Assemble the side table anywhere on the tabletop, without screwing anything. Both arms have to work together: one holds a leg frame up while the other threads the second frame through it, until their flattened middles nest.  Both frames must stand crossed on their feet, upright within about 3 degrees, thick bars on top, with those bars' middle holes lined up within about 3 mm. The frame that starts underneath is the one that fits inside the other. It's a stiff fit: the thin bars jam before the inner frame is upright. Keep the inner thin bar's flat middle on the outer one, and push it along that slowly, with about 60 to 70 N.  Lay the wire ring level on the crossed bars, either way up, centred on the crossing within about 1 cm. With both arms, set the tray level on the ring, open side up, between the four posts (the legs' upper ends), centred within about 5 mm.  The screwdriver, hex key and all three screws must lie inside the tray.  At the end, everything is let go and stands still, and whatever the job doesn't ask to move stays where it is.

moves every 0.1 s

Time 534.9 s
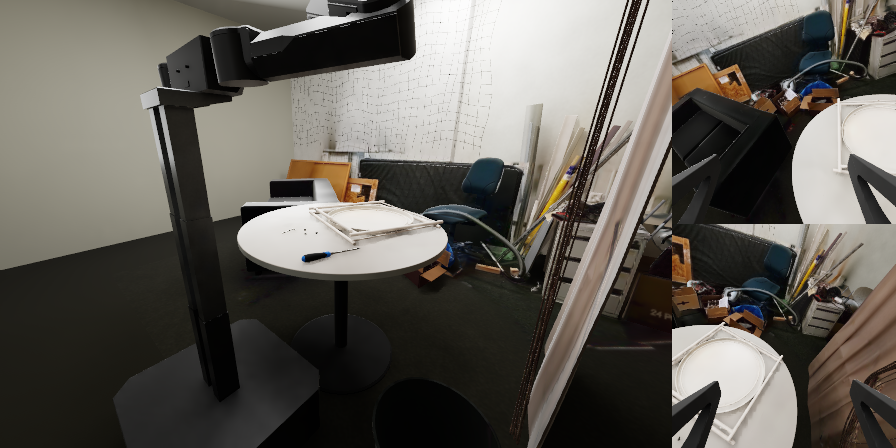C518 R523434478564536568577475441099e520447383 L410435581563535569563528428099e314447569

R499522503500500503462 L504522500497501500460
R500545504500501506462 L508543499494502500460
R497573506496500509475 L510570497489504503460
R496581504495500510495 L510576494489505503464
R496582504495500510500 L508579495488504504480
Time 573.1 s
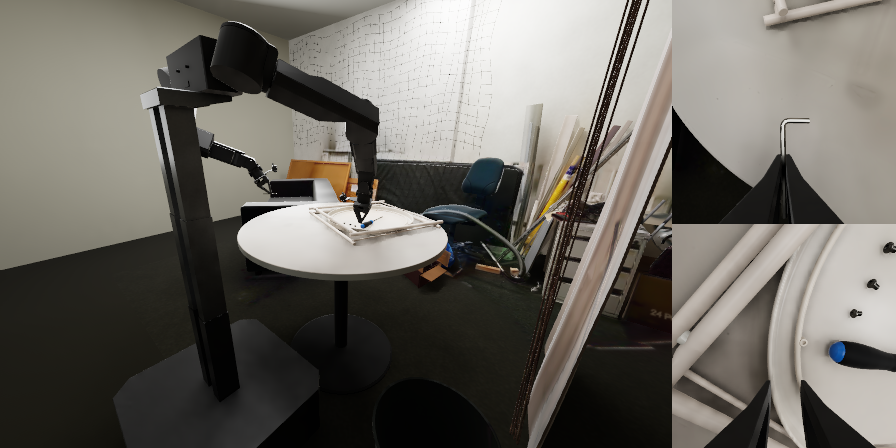C518 R527588523493598518531485594022e520480470 L413569587548587511522500402003e323490568

R502501497
hold
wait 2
R497505498
R495510497
R494515496
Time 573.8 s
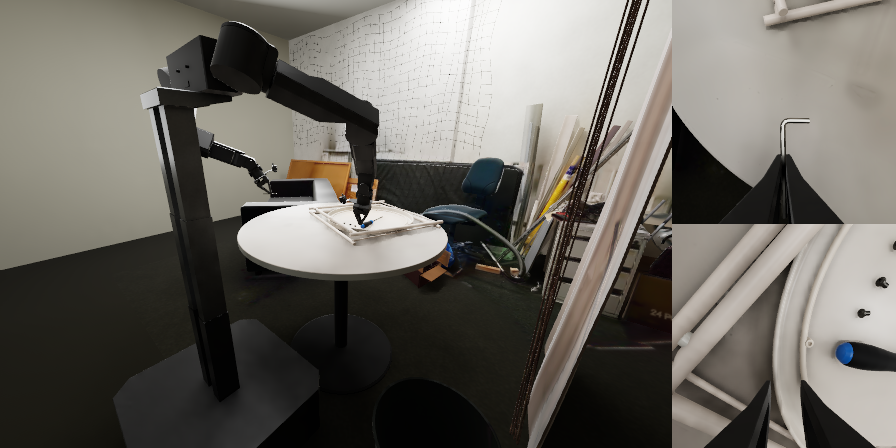C518 R527591522493598518531485594022e520482470 L413569587548587511522500402003e323490568

R496516498
R498508502
R500507505
R498507508e494510504
R498510506e493513505
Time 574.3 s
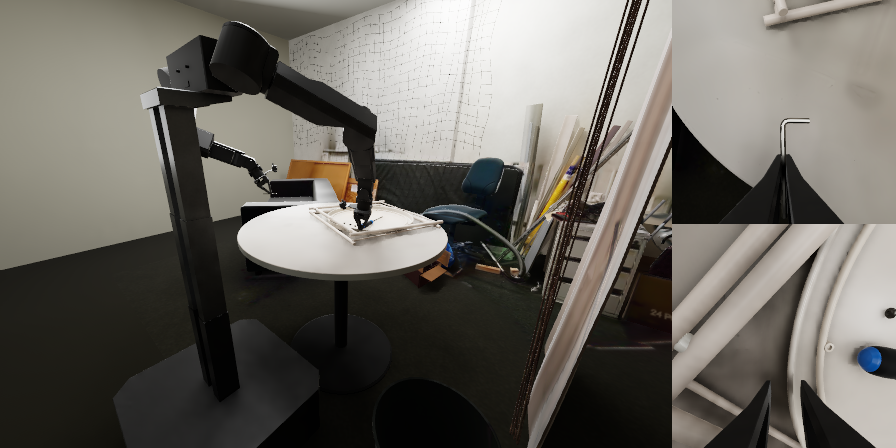C518 R527596519494598517530486594022e518486470 L413569587548587511522500402003e323490568

R494507507
R497503509
R498504509
R497507508
R496507508
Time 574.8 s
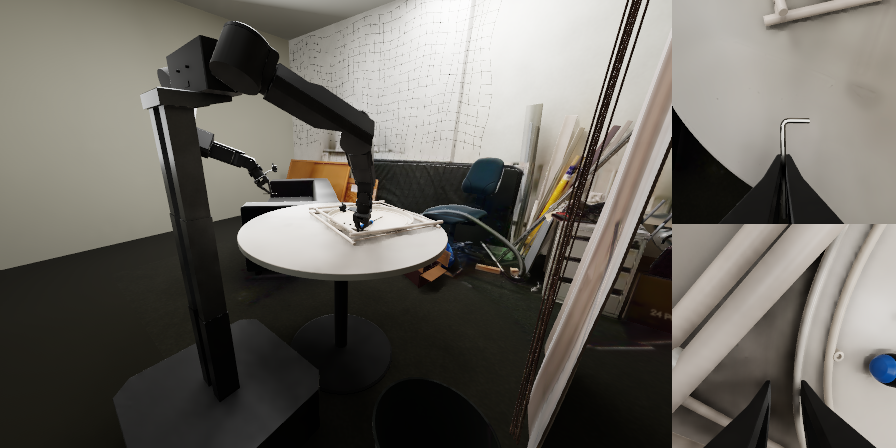C518 R527599519493598517532486594023e517489470 L413569587548587511522500402003e323490568

R496504507
R498501507
R499499507500499500477
R498499507500499500477
R497500505499500500488
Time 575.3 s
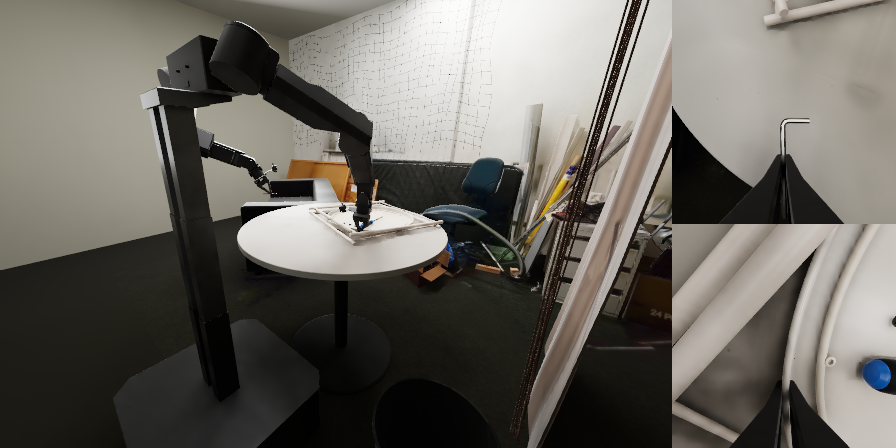C518 R527599521493598518531485594005e516489472 L413569587548587511522500402003e323490568

R497500503500500500495
R497500503500500500495
R497500503500500500495
R497500503
R497500503
R497500503
R497500503
R497500503
R497500503
R497500502
R497500503
R496499497
R495497493
R494498484
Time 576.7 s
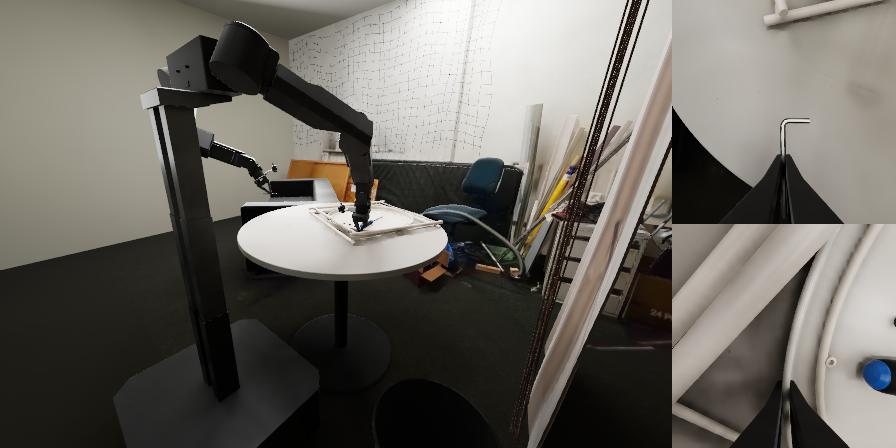C518 R526599521495598517531485594005e516489471 L413569587548587511522500402003e323490568

R492498477
R493498468
R493499463
R493499459
R492499457
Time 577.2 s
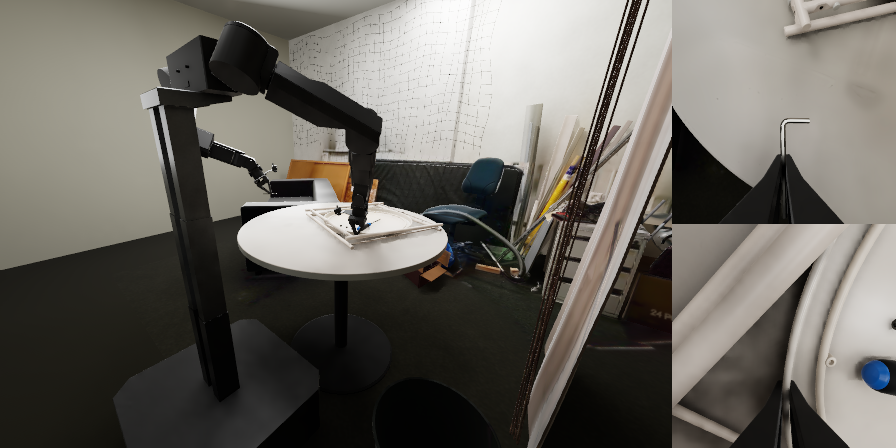C518 R522599509495598518530484594005e522488459 L413569587548587511522500402003e323490568

R491499455
R490499455
R490499455
R490498455
R491498455
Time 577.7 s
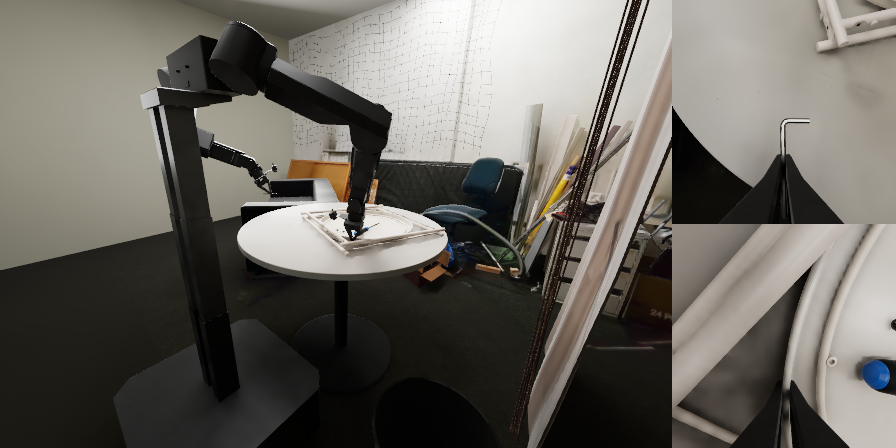C518 R516599493494598519532484594005e526487444 L413569587548587511522500402003e323490568

R492498454
R492498454
R491499453
R490499453
R490499453e501497462
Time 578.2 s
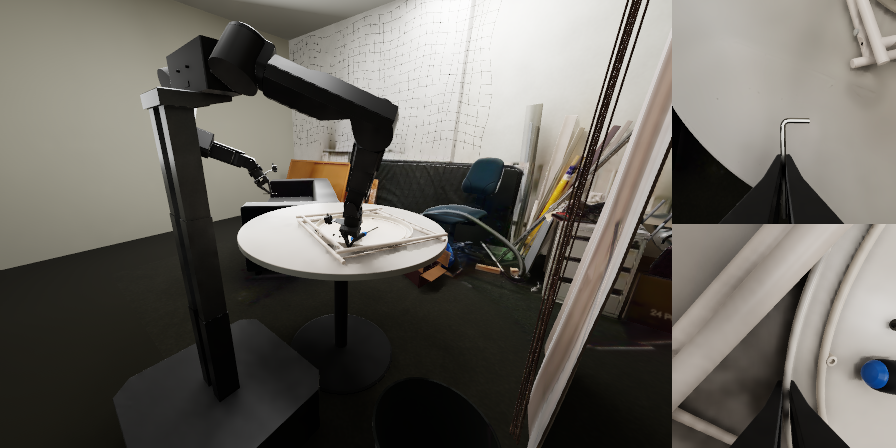C518 R512599477494598520531483594005e528486432 L413569587548587511522500402003e323490568

R492499462e500498469
R494499471
R496499479
R498499479
R497499476
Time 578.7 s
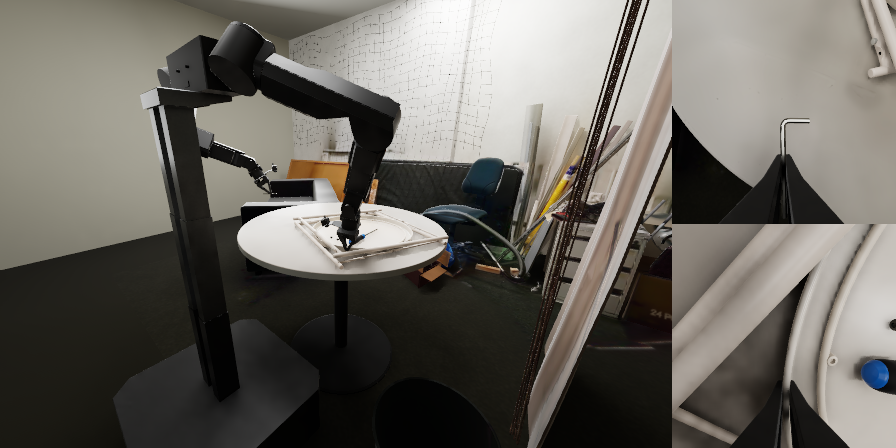C518 R510599470494598519531483593005e528486425 L413569587548587511522500402003e323490568

R497500475
R497500475
R497500475
R497500473
R496500472
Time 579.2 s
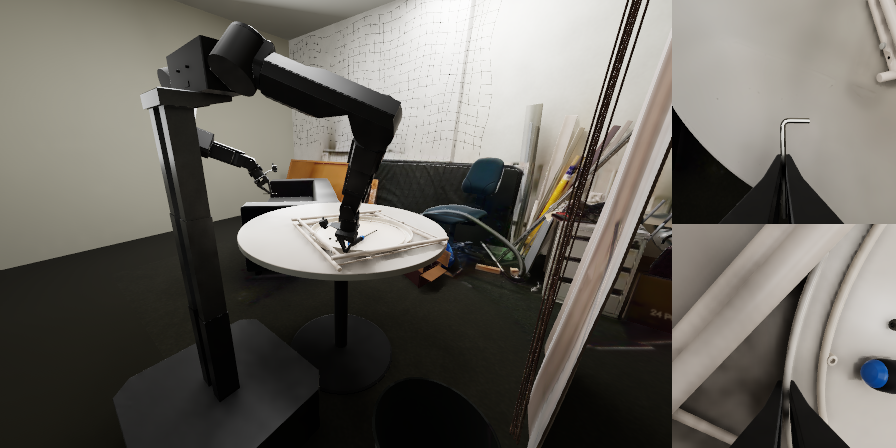C518 R509599466494598520531483593005e528485421 L413569587548587511522500402003e323490568

R495500467
R494500464
R492500457497500501495
R491499454497500501495
R490500452496500501495
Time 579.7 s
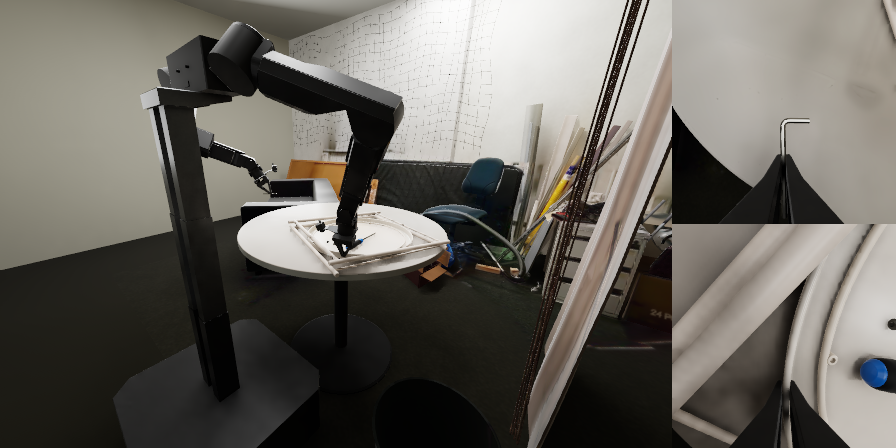C518 R506599456494598521531482593006e527484414 L413569587548587511522500402003e323490568

R490500456496500501495e495495471
R491500461497500501495e495496474
R493500468
R494500471497500501495
R495500472497500501495
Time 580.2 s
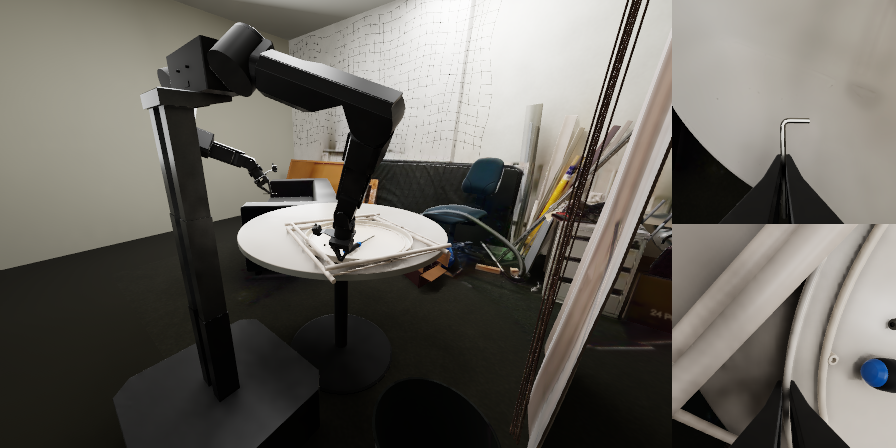C518 R504599449494598521531482593006e526484408 L413569587548587511522500402003e323490568

R495500471496500501495
R495500470496500501495
R495500470496500501495
R495500471496500501495
R496500475496500501495
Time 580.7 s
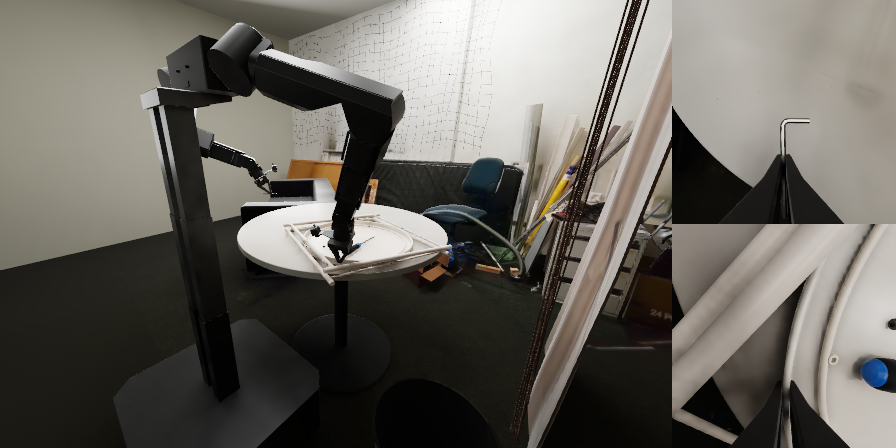C518 R503599445494598521531482593005e526483406 L413569587548587511522500402003e323490568

R497500479496500501495
R498500481497500500521
R498500481497500500521
R497500481497500501518
R501499489
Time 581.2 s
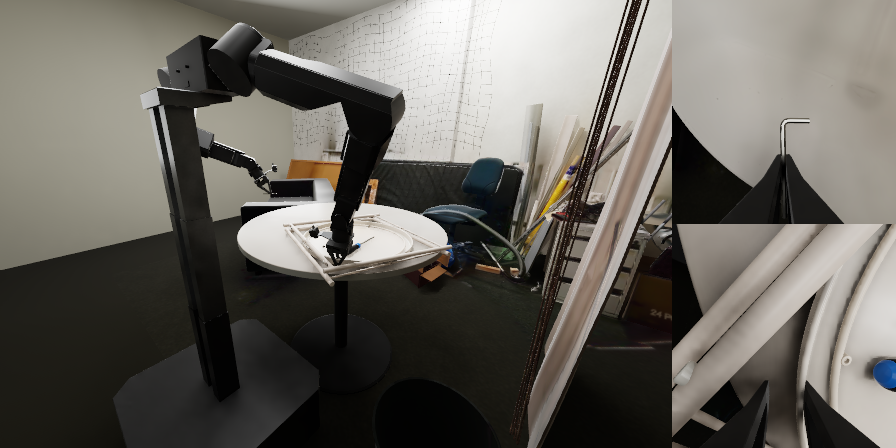C518 R502600443493598519532484593025e526483405 L413569587548587511522500402003e323490568

R501499489
R501499490
R501500490
R501500491
R501500491
R501500491
R501500491
R501500491
R501500491
R501500491
R501500491
R504499499
R507498507
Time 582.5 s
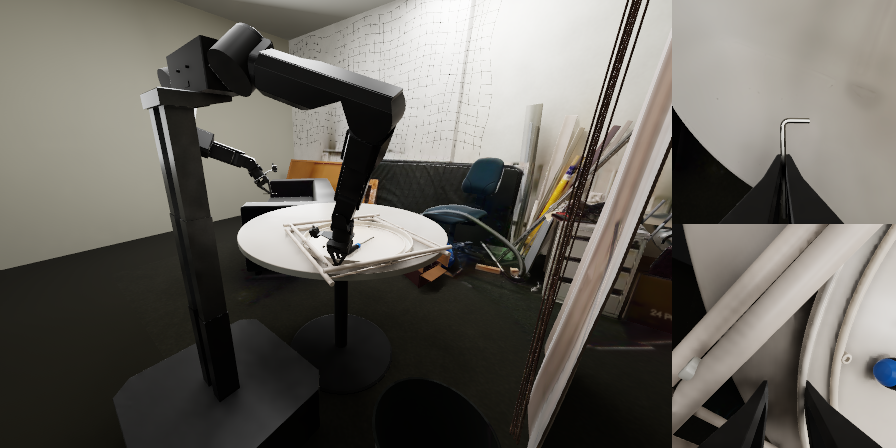C518 R502599442493598519531484594027e526483405 L413569587548587511522500402003e323490568

R508486509
R505473511
R498459516504506504500
R493452524508511509500
R484468533513517514511
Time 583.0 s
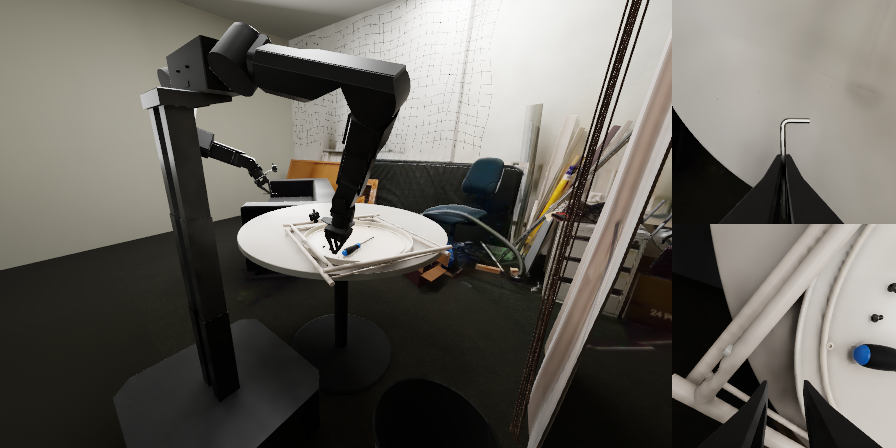C518 R500588441486598517539490592027e526474400 L413569587548587511522500402003e323490568

R481485539516523517511
R477499532513523519508
R473504525511523521500
R476505531513523520500
R477504534513523519500
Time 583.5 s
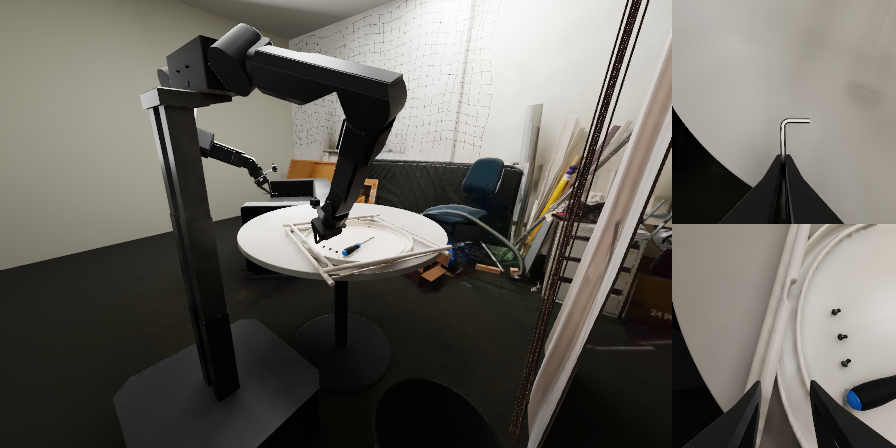C518 R486584455467581549577493563037e524479397 L413569587548587511522500402003e323490568

R480504528511519516500
R483503524510515513500
R494502519506509506500
R501502514503503501500
R506499514
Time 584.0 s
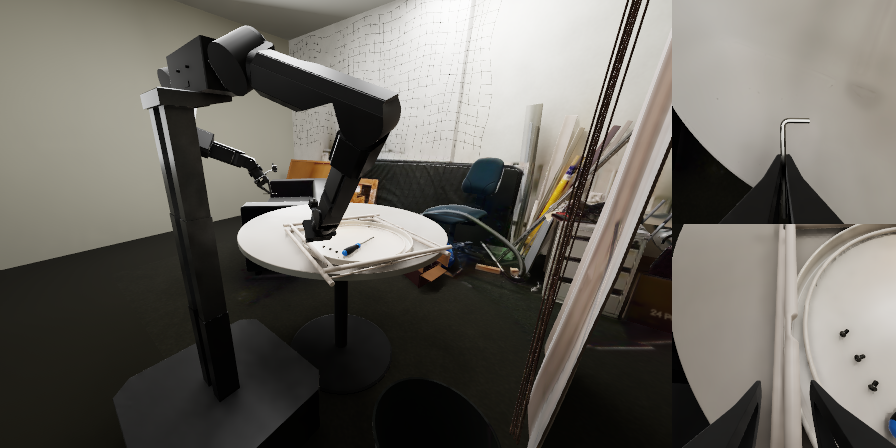C518 R478585460465569563589505545037e522486398 L413569587548587511522500402003e323490568

R506499513
R505499513
R505498513
R503499510
R502499506
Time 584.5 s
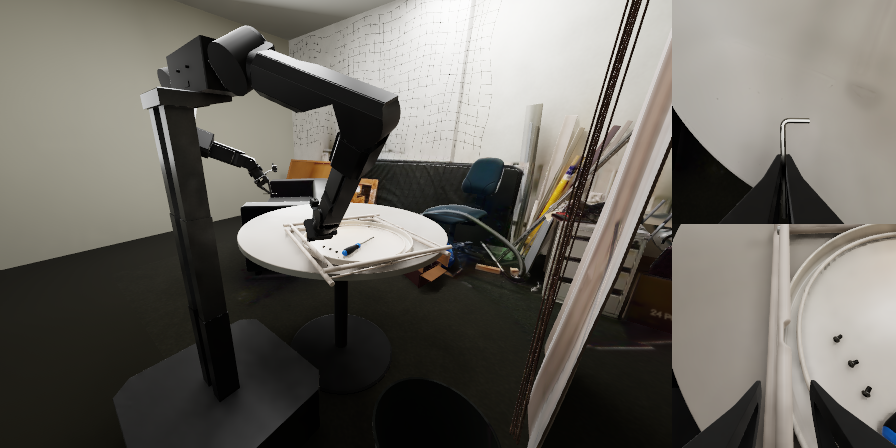C518 R479585462465568565590504544037e522487399 L413569587548587511522500402003e323490568

R502500504
R502499503
hold
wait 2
R499508500
R497514499
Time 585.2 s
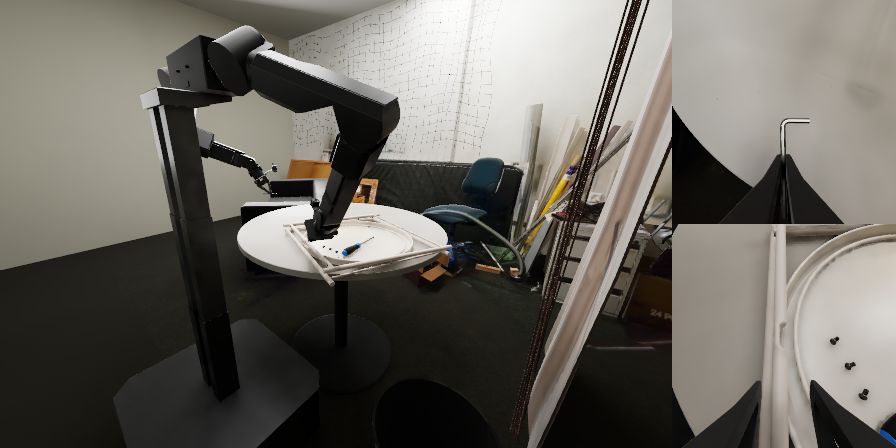C518 R480586464466567566590502543037e522488399 L413569587548587511522500402003e323490568

R496518497
R494513493
R497512492
R497511494
R496512494
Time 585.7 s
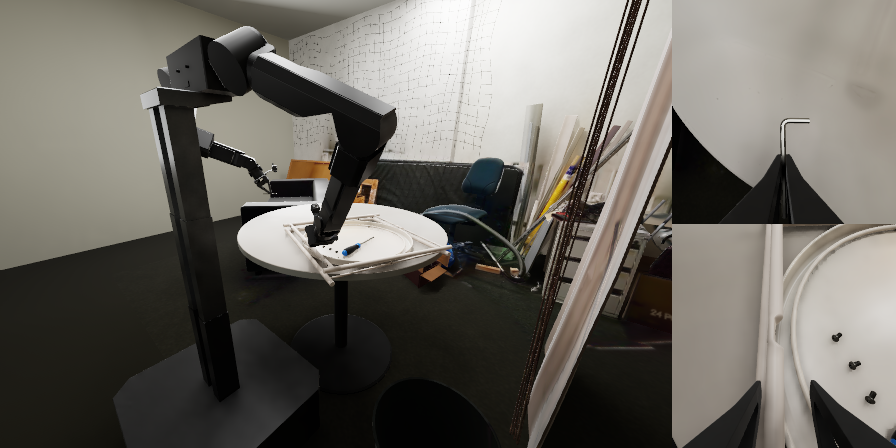C518 R480591464467567566590502543037e521492402 L413569587548587511522500402003e323490568

R495509493
R496509493
R496510493
R494511494
R495508494
